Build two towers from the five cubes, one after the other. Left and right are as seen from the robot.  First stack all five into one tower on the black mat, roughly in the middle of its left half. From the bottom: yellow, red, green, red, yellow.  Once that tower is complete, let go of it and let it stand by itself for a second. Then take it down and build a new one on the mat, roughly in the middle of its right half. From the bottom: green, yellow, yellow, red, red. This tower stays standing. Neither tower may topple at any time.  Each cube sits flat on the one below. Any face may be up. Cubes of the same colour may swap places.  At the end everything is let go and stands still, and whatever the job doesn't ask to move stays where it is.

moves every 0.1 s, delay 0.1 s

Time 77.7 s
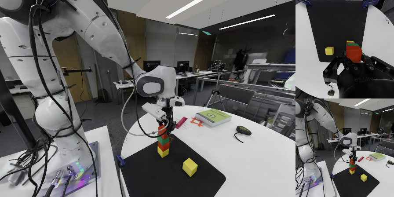C521 R517595355500600498446502584051e419464342

R484471485
R474469474
R467471468
R461481464
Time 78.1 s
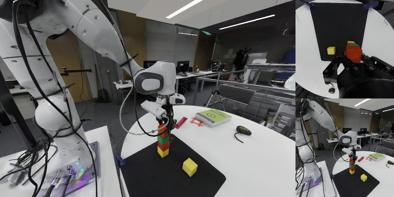C521 R516590351501600498446502584051e415463337

R457491464502502501490
R456499464501502501490
R461513471
R468524477
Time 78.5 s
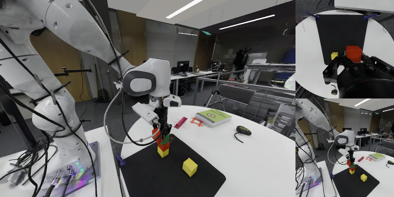C521 R507589340500600499447501585051e405463329

R475534482
R483527488
R489531490
R494536491
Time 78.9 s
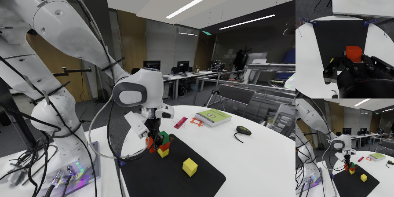C521 R500597336500600501448499586051e404463328

R495544491499499500490
R496536493
R498539496
R501539498
